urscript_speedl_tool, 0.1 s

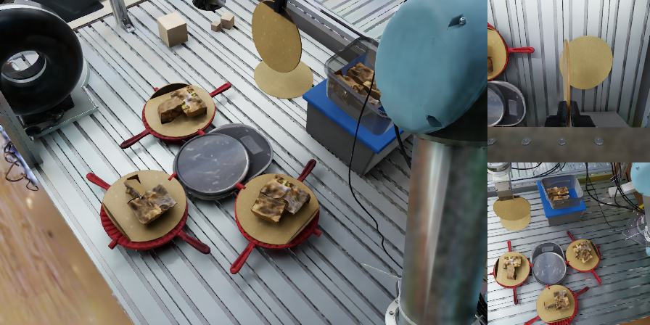R 87 501 761, 1 100 0, 77 0 64, 3. Camera 729, 2 81 59, 100 -2 0

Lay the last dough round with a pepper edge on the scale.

speedl(in_tool([0.000, 0.000, 0.000, 0.00, 0.00, 0.00]), a=5)
rq_move(255)
